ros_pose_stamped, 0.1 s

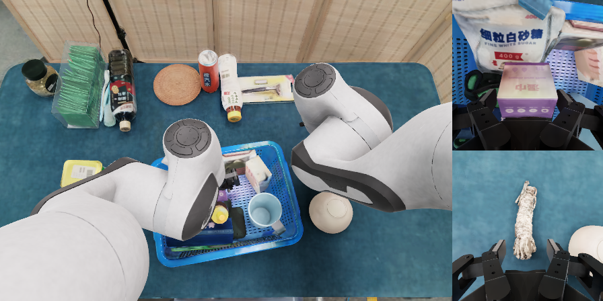R 492 -235 119, 8 -38 -92, -98 -21 0, 55. L 337 61 117, 2 -6 -100, 34 -94 6, 77. Camera 148 7 854, 38 3 -92, 9 -100 0
right_pose: {position: {x: 0.4916, y: -0.2353, z: 0.1193}, orientation: {x: 0.761, y: -0.617, z: 0.157, w: 0.125}}
right_gripper: {position: 0.0550}
left_pose: {position: {x: 0.3373, y: 0.0615, z: 0.1166}, orientation: {x: 0.984, y: 0.174, z: 0.004, w: 0.029}}
left_gripper: {position: 0.0773}

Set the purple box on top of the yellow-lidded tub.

right_pose: {position: {x: 0.4803, y: -0.2489, z: 0.1559}, orientation: {x: 0.762, y: -0.617, z: 0.153, w: 0.125}}
right_gripper: {position: 0.0551}
left_pose: {position: {x: 0.3374, y: 0.0604, z: 0.1079}, orientation: {x: 0.984, y: 0.174, z: 0.003, w: 0.029}}
left_gripper: {position: 0.0641}
